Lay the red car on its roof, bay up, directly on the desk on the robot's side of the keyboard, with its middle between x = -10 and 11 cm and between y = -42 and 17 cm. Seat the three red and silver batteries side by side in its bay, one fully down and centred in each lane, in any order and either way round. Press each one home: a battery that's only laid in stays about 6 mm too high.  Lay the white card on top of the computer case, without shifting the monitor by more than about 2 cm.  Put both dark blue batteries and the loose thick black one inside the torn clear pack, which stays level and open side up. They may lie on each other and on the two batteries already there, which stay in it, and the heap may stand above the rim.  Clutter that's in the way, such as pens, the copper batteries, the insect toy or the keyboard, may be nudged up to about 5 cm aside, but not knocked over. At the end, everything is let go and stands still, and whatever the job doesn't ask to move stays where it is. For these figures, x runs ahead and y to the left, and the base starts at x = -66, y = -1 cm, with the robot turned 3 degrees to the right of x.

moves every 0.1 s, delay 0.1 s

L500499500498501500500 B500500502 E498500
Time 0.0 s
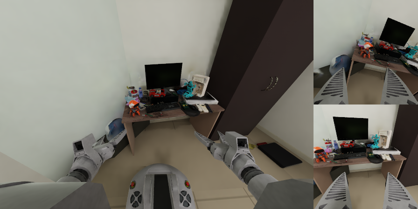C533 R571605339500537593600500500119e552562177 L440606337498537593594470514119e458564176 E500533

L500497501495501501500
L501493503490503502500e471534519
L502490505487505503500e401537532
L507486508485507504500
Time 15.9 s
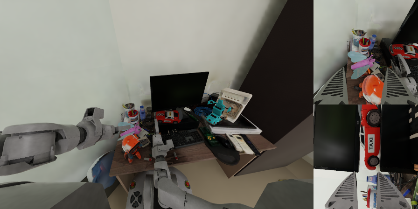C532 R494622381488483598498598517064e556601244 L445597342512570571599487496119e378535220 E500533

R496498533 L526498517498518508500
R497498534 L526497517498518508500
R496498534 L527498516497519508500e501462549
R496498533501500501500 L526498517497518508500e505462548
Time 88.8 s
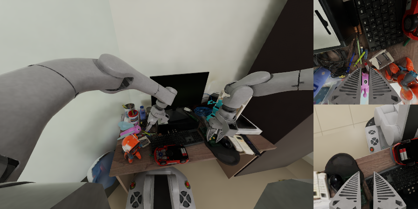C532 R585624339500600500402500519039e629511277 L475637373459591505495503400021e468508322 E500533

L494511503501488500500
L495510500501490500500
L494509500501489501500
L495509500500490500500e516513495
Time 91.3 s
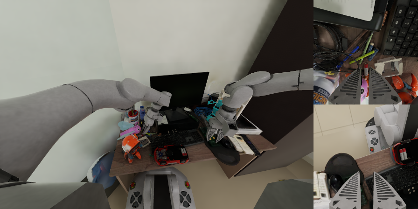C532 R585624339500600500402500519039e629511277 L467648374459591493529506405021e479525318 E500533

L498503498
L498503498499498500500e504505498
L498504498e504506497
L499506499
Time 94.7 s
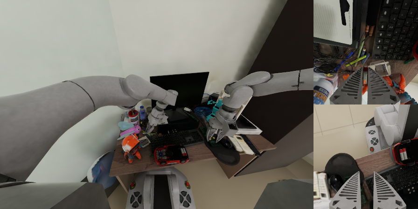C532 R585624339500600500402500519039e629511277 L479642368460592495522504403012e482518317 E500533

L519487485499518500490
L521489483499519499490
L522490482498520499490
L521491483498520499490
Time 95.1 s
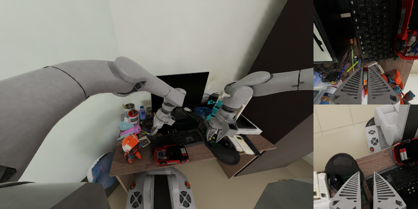C532 R585624339500600500402500519039e629511277 L487638361461592504496502400012e478507318 E500533

L524492484499521499490
L524493485499521499490e503479493
L524495484499521499490
L523496483499521499490
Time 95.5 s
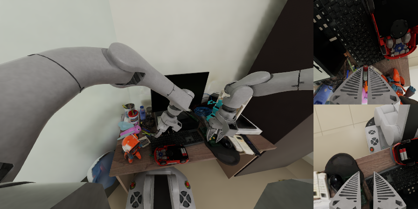C532 R585624339500600500402500519039e629511277 L497636355465593513467500406012e478499316 E500533

L524496483498521499490
L525497484498521499490
L525497483499520498490
L525497482499520498490
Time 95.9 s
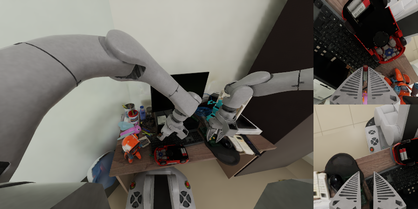C532 R585624339500600500402500519039e629511277 L507635348472594520442499419012e480494313 E500533

L524497482498521499490
L525498483498521499490e498497500
L525498482499521499490e496499502
L522502479498520499490
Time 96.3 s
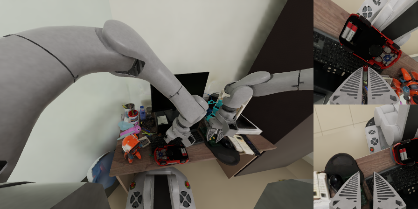C532 R585624339500600500402500519039e629511277 L518634342480595526420500440012e481491312 E500533

L522503479497520499490
L524503481498520499490
L522504483499519499490e500503502
L514503489499512499490e496507505
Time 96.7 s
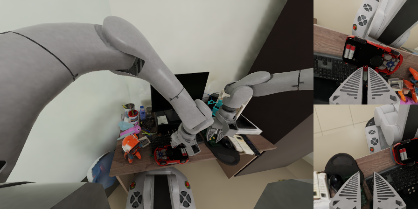C532 R585624339500600500402500519039e629511277 L527635335489595528407500464012e481490311 E500533

L510504488498509500490
L511503490499510500490
L511503490499510500490e498506504
L508503493499508499490e495508506
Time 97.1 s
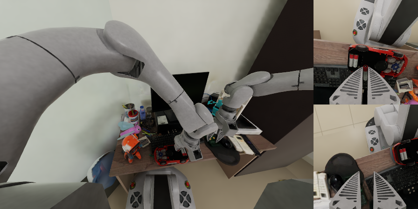C532 R585624339500600500402500519039e629511277 L532636332493596528403500477012e481492312 E500533

L506503492499505499490
L505502494499504500490
L506502495499504500490
L505501496500504500490e495508506
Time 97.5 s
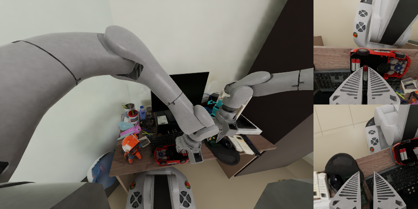C532 R585624339500600500402500519039e629511277 L534637329496596527401500484012e480494313 E500533

L505501497500504500490e494510507
L504503495499503499490
L503502496
L501500498
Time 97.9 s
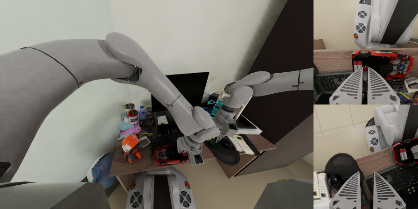C532 R585624339500600500402500519039e629511277 L535637328497596527401500488012e479495314 E500533

hold
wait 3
L502503501500501500490
L502506501
L501508500500502500490
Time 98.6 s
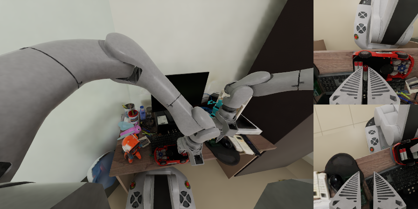C532 R585624339500600500402500519039e629511277 L536638328498596527401501489012e479496315 E500533

L500505500
L499505500e496512506
L499506501e496515507
L499507499500500501490
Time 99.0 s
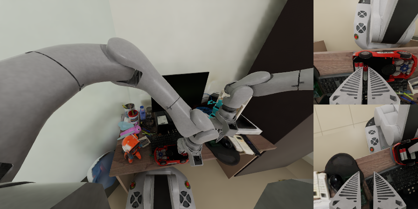C532 R585624339500600500402500519039e629511277 L536640328498596527400501491012e479498315 E500533

L500506500
L499504501
L498502502e497505503
L498501502e497504503
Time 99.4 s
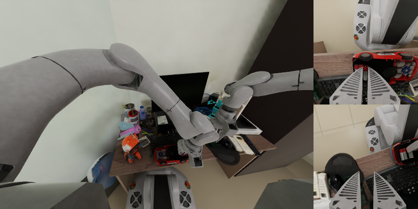C532 R585624339500600500402500519039e629511277 L537641328498596528400500492012e479501316 E500533

hold
hold
L499500501500499500514
L499499500
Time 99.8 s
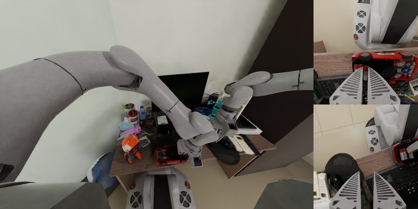C532 R585624339500600500402500519039e629511277 L537641328498596528400500492013e477501317 E500533

L499498502494499499500
L498496503489500499494
L498497507488500499492
L498500506489500499494
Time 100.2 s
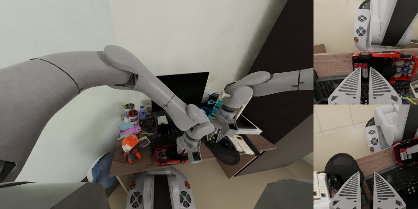C532 R585624339500600500402500519039e629511277 L536640329499599517400501492016e473501319 E500533

L499501504492499500500
L499500503492499500500
L500500503490500499500
L499501504492500499500
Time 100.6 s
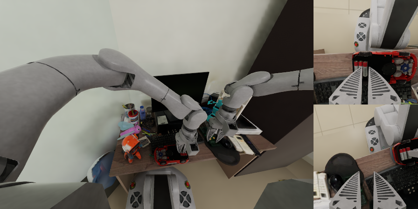C532 R585624339500600500402500519039e629511277 L536640331500600505400500491016e469503321 E500533

L499501502496500500484
L500500499499500500484e502498499
hold
hold
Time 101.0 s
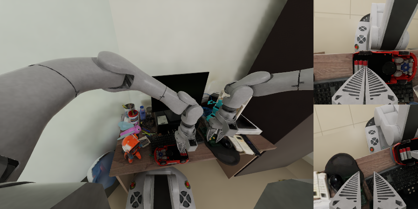C532 R585624339500600500402500519039e629511277 L536640331500600501400501491000e467504321 E500533

hold
hold
hold
hold
hold
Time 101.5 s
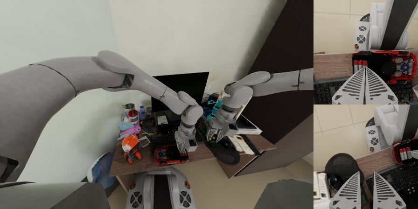C532 R585624339500600500402500519039e629511277 L536640331500600502400500491000e468504321 E500533

hold
L500503499
L500505498501500500500
L500505498
L500504500
L500504501
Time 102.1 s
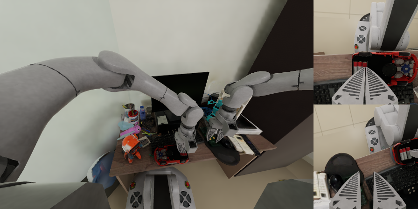C532 R585624339500600500402500519039e629511277 L536642331500600502400500491000e468504321 E500533

L500505501e505499498
L500505502e505499498
L500502502
L500503502
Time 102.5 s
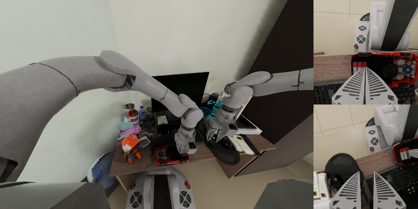C532 R585624339500600500402500519039e629511277 L536643330500600502400500491000e469504321 E500533

L500500500
hold
hold
hold
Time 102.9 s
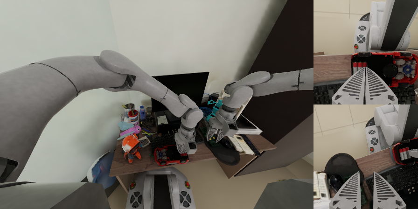C532 R585624339500600500402500519039e629511277 L536643330500600502400500491000e469503321 E500533

hold
L500495500
L500490500
L497481503500498500500
L493476505500496500500
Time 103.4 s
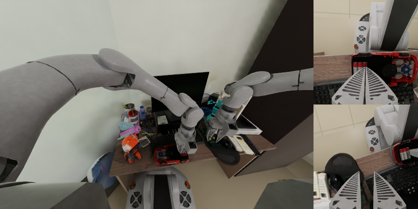C532 R585624339500600500402500519039e629511277 L535640330500600502400500490000e468501321 E500533

L482483513502490501500
L471493518503485502500
L479498513502490502500
L479500513502489501500
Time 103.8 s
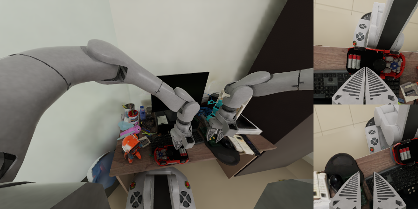C532 R585624339500600500402500519039e629511277 L527636335498600504403499477000e463497321 E500533

L472501515502486501500
L476501514502488501500
L476500514502488501500
L471501515502485502500
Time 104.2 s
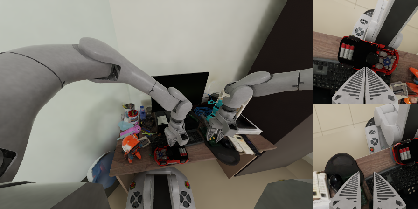C532 R585624339500600500402500519039e629511277 L518636339495600506408498461000e458496322 E500533

L477501513501488502500
L477501514502488501500
L470502516502485502500
L476501513502488502500
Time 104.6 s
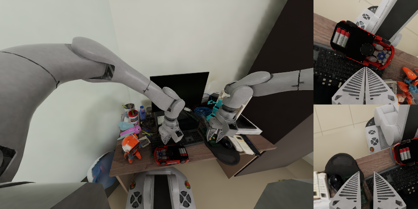C532 R585624339500600500402500519039e629511277 L507637344491599507417496444000e453496322 E500533

L477501514502488501500
L471502515502485501500
L475501513502488501500
L476502512502488502500
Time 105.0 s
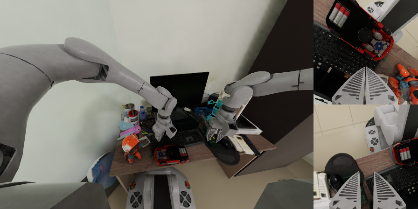C532 R585624339500600500402500519039e629511277 L497637349488599508428497431000e448497323 E500533

L470502514502485502500
L476502512501488501500
L477504515501487501500
L473507519502484502500
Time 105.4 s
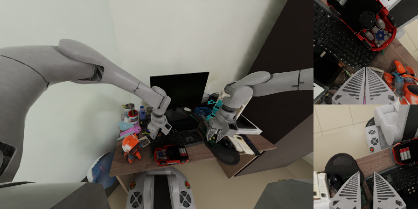C532 R585624339500600500402500519039e629511277 L488638354485599507441497419000e444498323 E500533

L480505515502488502500
L484509516502488502521
L484512521502485501521
L488510516501489501517
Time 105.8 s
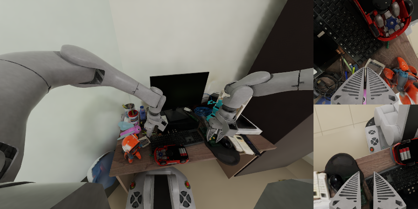C532 R585624339500600500402500519039e629511277 L480641361481598507458498409017e444502324 E500533

L493509513501491501500
L495510513501491501500
L496510513501491501500
L497509510501493501500
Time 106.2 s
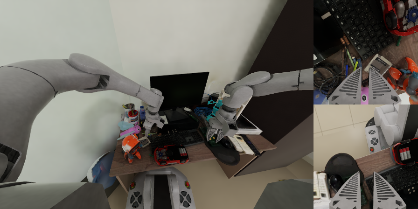C532 R585624339500600500402500519039e629511277 L477645367478597506469499405020e446507325 E500533

L498507508500494500500e502513502
L499504504500496500500e499509501
L497504504500497500500
L498503504500497500500
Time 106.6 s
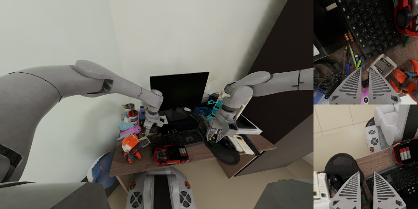C532 R585624339500600500402500519039e629511277 L476647369478597505475499403020e447510326 E500533

L499503506501497500500
L500503505501497500500
L499503506
L499503506500497500500
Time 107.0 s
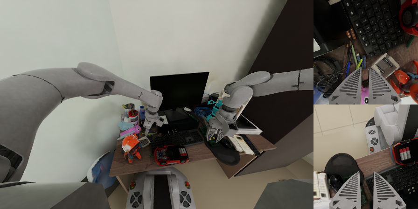C532 R585624339500600500402500519039e629511277 L475648371477597505479500402020e448512326 E500533

L500502503
L502502501
L502501500
L502500500
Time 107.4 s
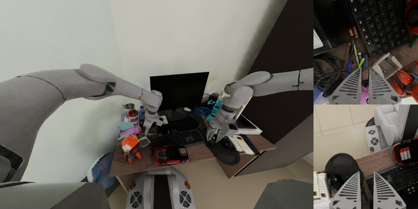C532 R585624339500600500402500519039e629511277 L474649372477597505481500402020e448513326 E500533

L502500499
L502500499
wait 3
L500502500500500500493
L500505500500500501493
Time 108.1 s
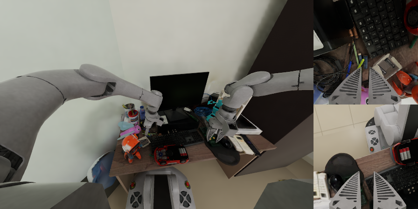C532 R585624339500600500402500519039e629511277 L475649372477597504481500402018e448513326 E500533

L500506501501501501495
L499505501
L497505501
L497506501
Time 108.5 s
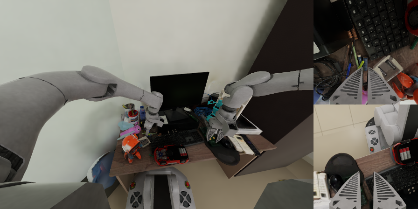C532 R585624339500600500402500519039e629511277 L476651372477597505480500402013e449514326 E500533

L497506502
L497505502
L497505502
L497506502
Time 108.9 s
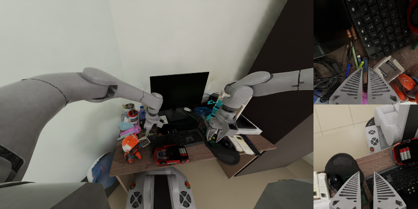C532 R585624339500600500402500519039e629511277 L475653372477597505480500402013e449516326 E500533

L497505502
L497505501
L497505502
L497504502
